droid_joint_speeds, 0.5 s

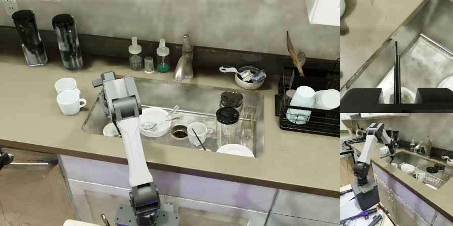R joints 29 134 93 -11 -6 -7, 467 276 -32, 48 39 -79, 62 -78 0, 11. Camera -551 -181 993, 72 14 -68, 19 -98 0

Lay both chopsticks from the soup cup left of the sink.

[-0.08, -0.37, -0.08, -0.16, -0.34, -0.07, 1.00]
